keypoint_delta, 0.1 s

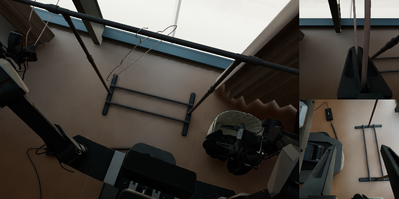R 279 853 69, -84 48 27, 30 -1 95, 62. L -522 894 468, 24 59 77, 96 -2 -28, 5. Camera 1821, 0 97 24, 100 0 0

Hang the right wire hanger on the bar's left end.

R500500500501500504498500496 L499485490494498504503498501
